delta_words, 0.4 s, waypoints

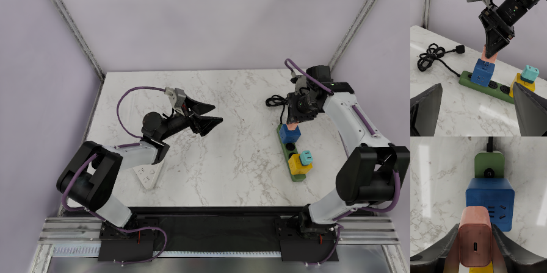R 305 703 472, -10 89 43, 99 6 11, 27. L 12 602 436, 89 -24 39, 32 -28 -91, 69. Camera 855, -2 87 50, 100 3 0

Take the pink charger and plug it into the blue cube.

R right 13 down 1 away 2 cw 1 tipright 3 close 27 L right 0 tipaway 0
